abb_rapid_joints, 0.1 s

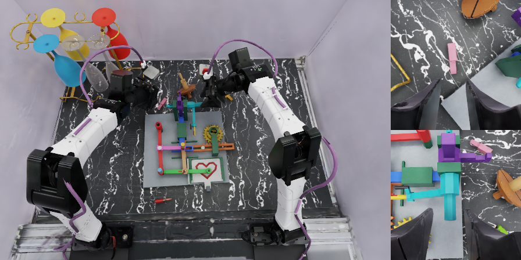R joints 15 131 121 -54 -57 -60, 461 -48 161, 0 86 -50, 100 0 0, 40. L joints -14 113 82 -10 18 16, 497 143 117, 63 -46 -62, -60 -80 -1, 33. Camera 73 -3 839, 37 -2 -93, -2 -100 1
T_ROB_R: MoveAbsJ [15.1,131.0,120.9,-54.5,-57.2,-60.1], vmax, fine, tool0;
T_ROB_R: g_MoveTo 39.6;
T_ROB_L: MoveAbsJ [-13.7,112.5,81.7,-10.1,17.8,15.6], vmax, fine, tool0;
T_ROB_L: g_MoveTo 32.5;

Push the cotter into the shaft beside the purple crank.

T_ROB_R: g_MoveTo 39.9;
T_ROB_L: MoveAbsJ [-14.9,115.2,81.0,-6.8,12.7,12.8], vmax, fine, tool0;
T_ROB_L: g_MoveTo 31.7;
